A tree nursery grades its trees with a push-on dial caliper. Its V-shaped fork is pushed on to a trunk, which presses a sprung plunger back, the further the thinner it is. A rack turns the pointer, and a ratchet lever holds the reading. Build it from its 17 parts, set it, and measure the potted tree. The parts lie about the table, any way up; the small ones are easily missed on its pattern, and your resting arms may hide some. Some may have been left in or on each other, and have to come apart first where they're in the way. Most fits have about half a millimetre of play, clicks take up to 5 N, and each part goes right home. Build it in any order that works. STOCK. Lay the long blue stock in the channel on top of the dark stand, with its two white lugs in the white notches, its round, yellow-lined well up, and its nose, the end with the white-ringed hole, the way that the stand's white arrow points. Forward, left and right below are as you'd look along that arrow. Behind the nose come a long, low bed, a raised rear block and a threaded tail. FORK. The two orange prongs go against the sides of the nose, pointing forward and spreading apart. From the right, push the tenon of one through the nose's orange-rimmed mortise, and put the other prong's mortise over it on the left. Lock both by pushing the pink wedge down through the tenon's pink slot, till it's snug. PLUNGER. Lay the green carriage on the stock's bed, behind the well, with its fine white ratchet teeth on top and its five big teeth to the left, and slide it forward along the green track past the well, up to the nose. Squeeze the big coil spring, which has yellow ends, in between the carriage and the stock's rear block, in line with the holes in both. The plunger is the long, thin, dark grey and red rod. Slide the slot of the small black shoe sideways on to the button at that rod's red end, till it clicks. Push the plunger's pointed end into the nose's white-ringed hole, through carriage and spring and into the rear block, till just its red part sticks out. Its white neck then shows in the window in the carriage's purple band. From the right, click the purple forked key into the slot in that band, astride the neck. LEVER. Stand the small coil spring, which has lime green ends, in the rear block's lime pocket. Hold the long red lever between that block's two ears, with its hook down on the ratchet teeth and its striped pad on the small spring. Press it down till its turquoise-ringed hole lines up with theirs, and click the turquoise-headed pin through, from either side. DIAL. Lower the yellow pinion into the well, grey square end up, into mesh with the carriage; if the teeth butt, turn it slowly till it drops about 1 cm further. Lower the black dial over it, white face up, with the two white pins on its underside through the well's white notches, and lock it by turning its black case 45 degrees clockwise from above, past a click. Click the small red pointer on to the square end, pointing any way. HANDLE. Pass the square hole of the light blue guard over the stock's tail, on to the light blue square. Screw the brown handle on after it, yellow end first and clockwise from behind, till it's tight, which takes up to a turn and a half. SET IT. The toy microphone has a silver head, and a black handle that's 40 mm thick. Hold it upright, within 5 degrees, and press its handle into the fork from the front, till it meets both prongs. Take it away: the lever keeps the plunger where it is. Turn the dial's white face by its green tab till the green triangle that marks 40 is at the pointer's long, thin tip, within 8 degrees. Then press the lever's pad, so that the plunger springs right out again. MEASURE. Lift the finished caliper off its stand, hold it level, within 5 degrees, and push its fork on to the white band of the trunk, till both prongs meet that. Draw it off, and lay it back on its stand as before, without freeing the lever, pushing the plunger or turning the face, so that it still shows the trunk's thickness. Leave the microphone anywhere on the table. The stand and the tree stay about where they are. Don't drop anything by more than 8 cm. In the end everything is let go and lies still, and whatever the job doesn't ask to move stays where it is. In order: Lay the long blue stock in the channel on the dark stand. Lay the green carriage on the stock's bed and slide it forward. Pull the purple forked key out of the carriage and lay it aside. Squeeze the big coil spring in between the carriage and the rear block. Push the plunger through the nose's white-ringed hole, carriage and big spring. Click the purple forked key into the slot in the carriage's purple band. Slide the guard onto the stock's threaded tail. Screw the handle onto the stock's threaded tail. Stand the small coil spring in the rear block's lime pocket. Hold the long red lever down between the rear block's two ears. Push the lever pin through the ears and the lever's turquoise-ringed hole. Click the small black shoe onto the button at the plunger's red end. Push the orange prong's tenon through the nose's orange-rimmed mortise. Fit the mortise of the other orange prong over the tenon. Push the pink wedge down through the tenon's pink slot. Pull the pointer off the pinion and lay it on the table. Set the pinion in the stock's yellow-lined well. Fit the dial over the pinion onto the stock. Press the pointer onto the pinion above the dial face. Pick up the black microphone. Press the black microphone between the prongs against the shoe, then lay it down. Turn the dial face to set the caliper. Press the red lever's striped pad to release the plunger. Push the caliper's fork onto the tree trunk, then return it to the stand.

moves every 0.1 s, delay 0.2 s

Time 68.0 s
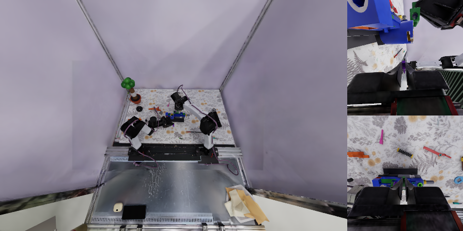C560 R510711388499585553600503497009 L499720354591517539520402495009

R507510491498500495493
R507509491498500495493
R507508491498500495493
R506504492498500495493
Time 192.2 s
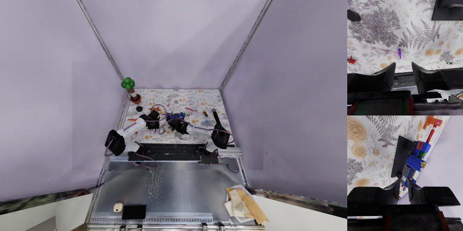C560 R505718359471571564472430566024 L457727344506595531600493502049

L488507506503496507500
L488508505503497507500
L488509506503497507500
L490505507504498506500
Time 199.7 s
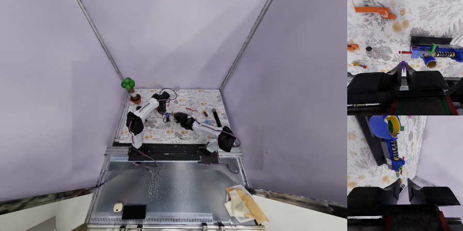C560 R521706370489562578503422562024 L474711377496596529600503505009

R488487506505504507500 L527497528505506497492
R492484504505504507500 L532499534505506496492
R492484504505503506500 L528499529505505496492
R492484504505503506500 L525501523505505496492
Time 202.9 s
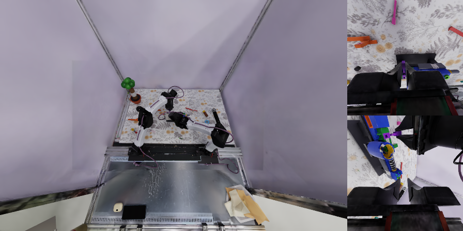C560 R513705373490557582511419558024 L490720394502594534600499498009

L499504499
L499505499
L498505499
L498505497499500502492
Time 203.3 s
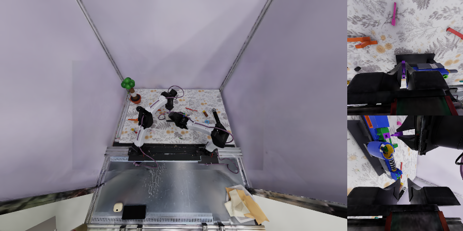C560 R513705373490557582511419558024 L490720394502594535600499498009

L498505496
L498505493
L498505491
L498505491
L498503493
L498499496
L498499496
L498499496
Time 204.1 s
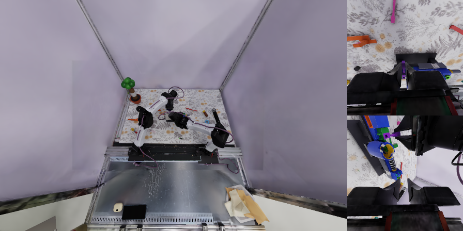C560 R513705373490557582511419558024 L490721393501594533600500498009

L498499496
L498500496
L498500496
L498500497
L499500498
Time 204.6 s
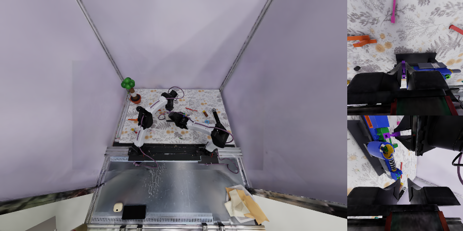C560 R513705373490557582511419558024 L490721393501594534600500497009

L499501498
L499500498
L499500499
L499501499
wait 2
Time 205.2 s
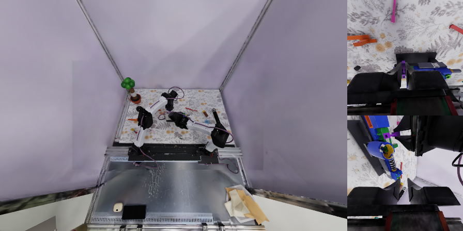C560 R513705373490557582511419558024 L490721392501594534600500498009

L498500499
L498500500
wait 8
L499500499
L500500497
L500500496
L500500495
L501500495
L501501495
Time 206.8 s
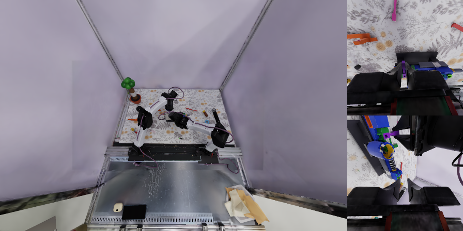C560 R513705373490557582511419558024 L489721391500594534600501498009

L502500495
L502500494
L501500493
L501501493
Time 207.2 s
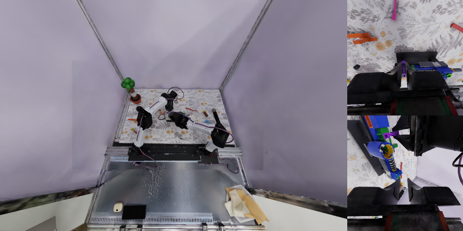C560 R513705373490557582511419558024 L489721391501594534600500498009

L501500494
L500500497
hold
hold
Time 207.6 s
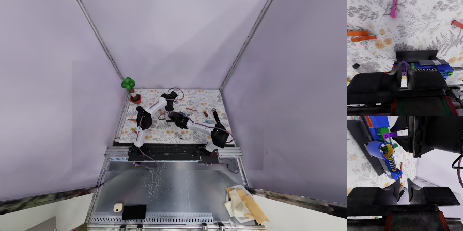C560 R513705373490557582511419558024 L489721389501594534600500498009

hold
hold
hold
hold
L500501498500500501514
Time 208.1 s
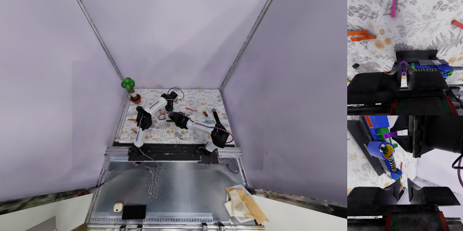C560 R513705373490557582511419558024 L489721389501594534600500498009

L499501497499500502510
L498496495499500502509
L499490497
L502482500501500499500
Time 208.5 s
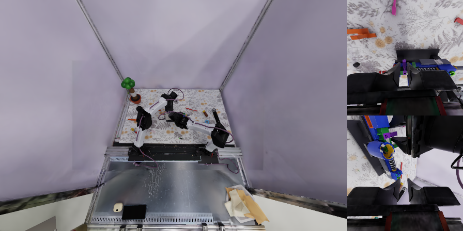C560 R513705373490557582511419558024 L489721388499595532600501498019

L504474501502500497500
L505476501502500497500
L505482502503500497500
L504488503502500497500
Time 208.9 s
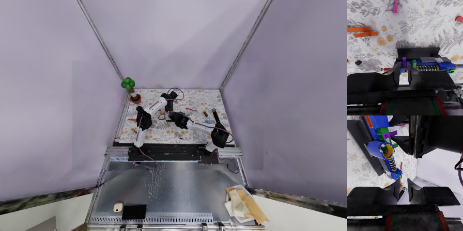C560 R513705373490557582511419558024 L488719387498595532600502498019

L506490505503500497500
L506491506503500497500
L506492506503500497500
L507492506503500497500
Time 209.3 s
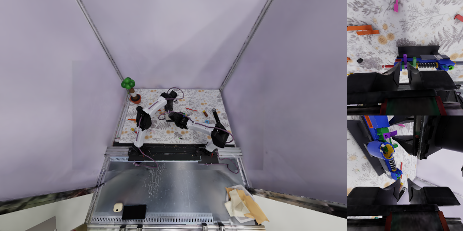C560 R513705373490557582511419558024 L488717386498595531600503498019

L506494506503500497500
L505496504
L503499502
L503500502
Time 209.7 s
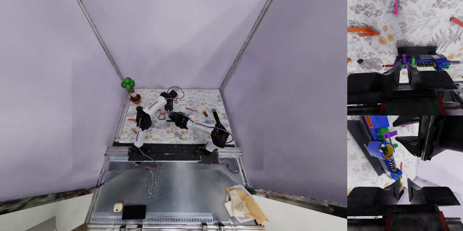C560 R513705373490557582511419558024 L488715387499594533600501498019

L503500502
L502500501
hold
hold
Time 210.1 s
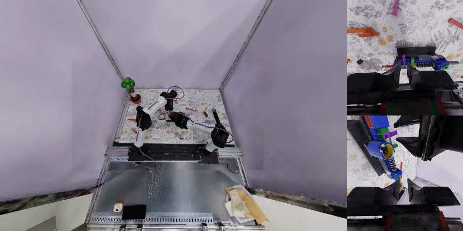C560 R513705373490557582511419558024 L489715387500594534600501498019

hold
L499502499
L499502499
L499502499
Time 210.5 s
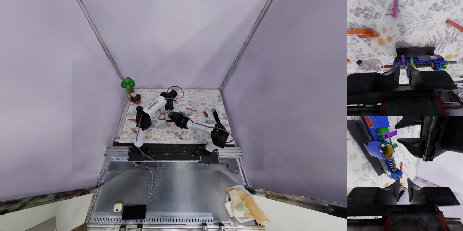C560 R513705373490557582511419558024 L489714388501594534600499498019

L499502499
L498492497499506500519
L497482496500513499519
L498470497502517497533
L498459500505520495521
L499457503508522494526
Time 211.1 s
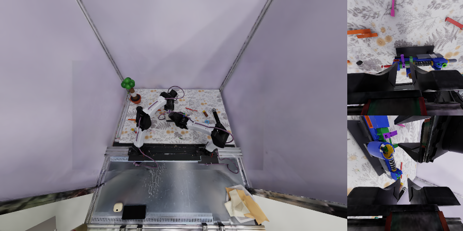C560 R513705373490557582511419558024 L490713387504594534600498494040

L500461505510524493513
L499472505510525493508
L499482507510527493500
L499493505509528494500
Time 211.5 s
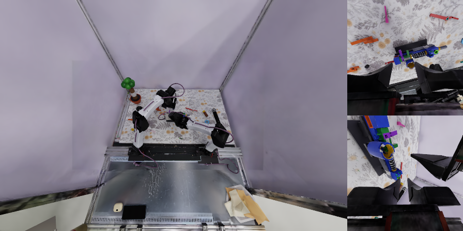C560 R513705373490557582511419558024 L491701386517591538596492474068

L500498505509529494500
L501499504510529493500
L502497504510530492500
L502495504511530491500
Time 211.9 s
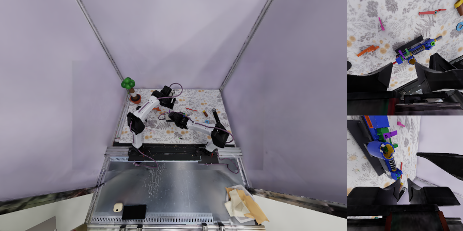C560 R513705373490557582511419558024 L489698385532587538587489452068

L503495504512530491500
L502498503511530491500
L503499502511530491500
L503499502511530491500
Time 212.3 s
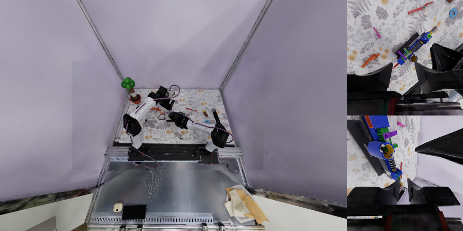C560 R513705373490557582511419558024 L488697384547581534572487432068

L502500501511530491500
L502500499511531490500
L502500499511531490500
L502501499512531490500
